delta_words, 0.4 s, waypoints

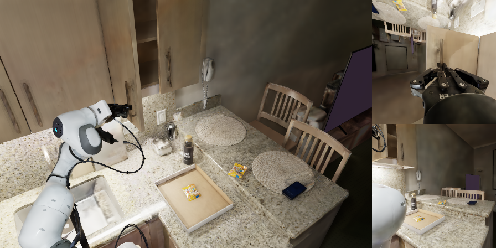R -256 631 1018, 52 26 81, -84 0 54, 13. Camera 1354, 0 58 82, 100 0 0

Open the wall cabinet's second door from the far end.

R left 23 up 5 near 5 cw 2 close 12
